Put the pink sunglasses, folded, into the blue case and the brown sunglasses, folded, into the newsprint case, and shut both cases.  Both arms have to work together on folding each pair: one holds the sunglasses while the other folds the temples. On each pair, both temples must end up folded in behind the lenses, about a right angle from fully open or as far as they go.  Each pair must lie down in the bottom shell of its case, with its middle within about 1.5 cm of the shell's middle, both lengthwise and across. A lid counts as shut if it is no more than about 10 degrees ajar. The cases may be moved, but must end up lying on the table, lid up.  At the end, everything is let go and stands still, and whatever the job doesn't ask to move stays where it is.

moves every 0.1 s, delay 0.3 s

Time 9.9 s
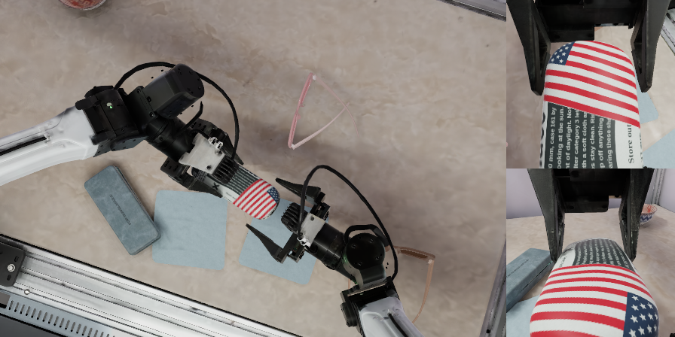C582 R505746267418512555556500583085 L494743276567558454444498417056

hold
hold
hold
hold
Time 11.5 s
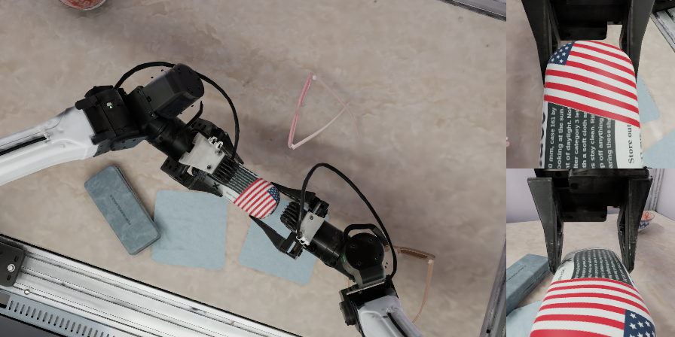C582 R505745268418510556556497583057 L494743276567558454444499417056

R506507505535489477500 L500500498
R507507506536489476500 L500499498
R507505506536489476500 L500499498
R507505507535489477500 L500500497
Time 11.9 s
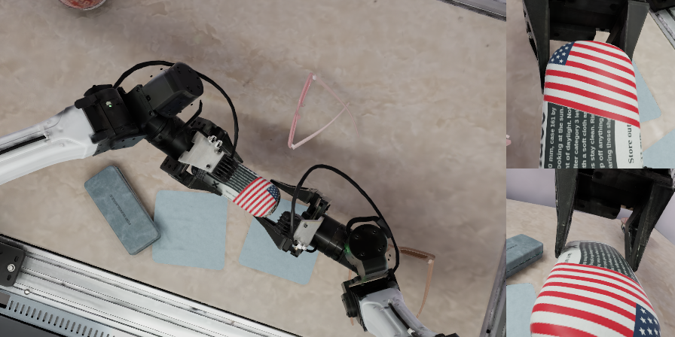C582 R506747269415511552547469583057 L494743277568558455445499417056

R506503506530490480500 L500500497
R505502505525492484500 L500500497
R503501503517495489500 L500500497
R502500501511497493500 L499500498
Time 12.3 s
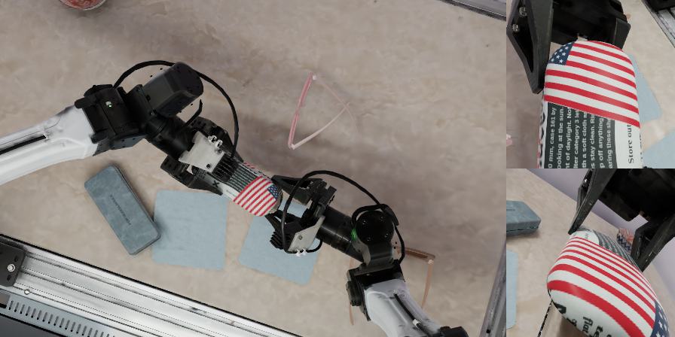C582 R508749271413513547530437572057 L494743277568558455445500417056

R501500501506498496520 L500500498
R501499500504498498520
R501499500502498498516
R501502498
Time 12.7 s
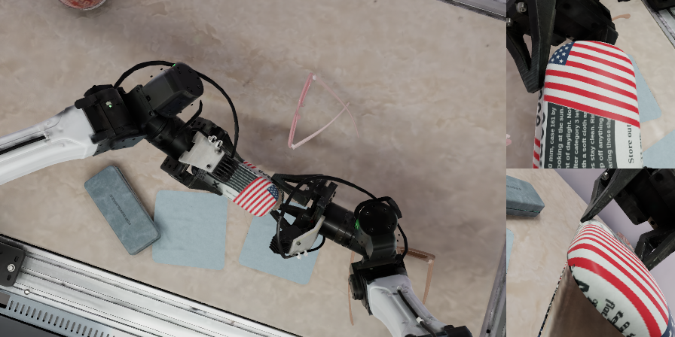C582 R509749272412515546520425563059 L494743276568558455445499417056

R501502498 L499499502
R501502498 L499500502
R507500495 L499500502
R513497492 L499500502
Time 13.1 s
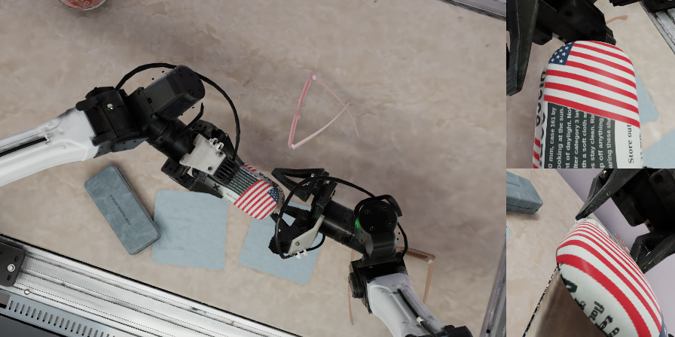C582 R509749273412515546518422560076 L494743275567558454444498417056

R525493485
R534491477
R532494473
R525500473498497500500
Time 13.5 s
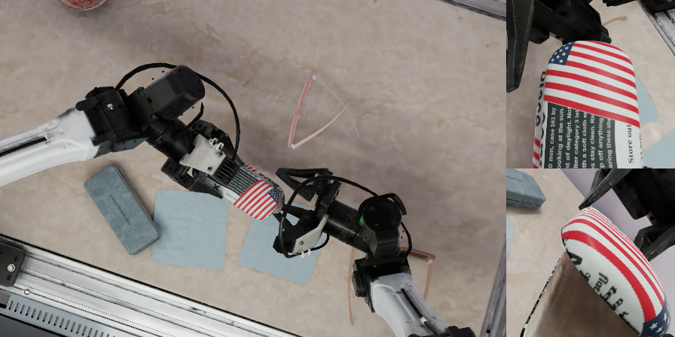C582 R512749273413516546517422560076 L494743275567558454444498417056

R510506479496496500500
R502510482495496501500
R498510486495497501500
R498509488496498501500
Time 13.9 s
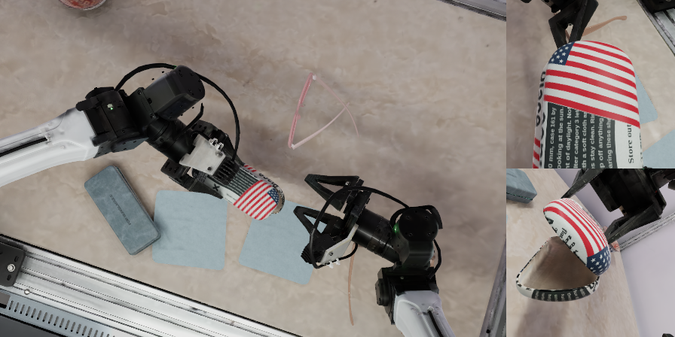C582 R522744270413514548519420557076 L494744275567558454444498417056

R499508490496498501500
R499508491496499500500
R499506492497499500500
R499504495
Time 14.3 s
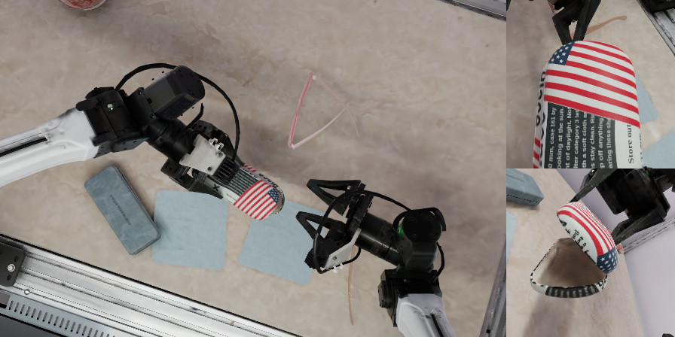C582 R523745268412514546518421558076 L494744275567558454444498417056

R500500498
hold
hold
hold
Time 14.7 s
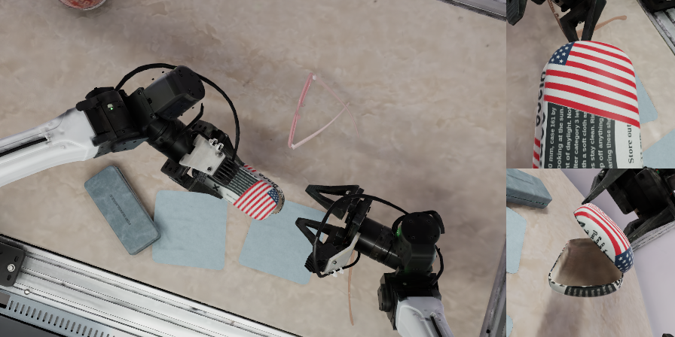C582 R522747266412516545517423561076 L494744275567558454444498417056

hold
hold
R504501499497503499493 L498502505496495502490
R509502498495505498493 L496504509492491504490
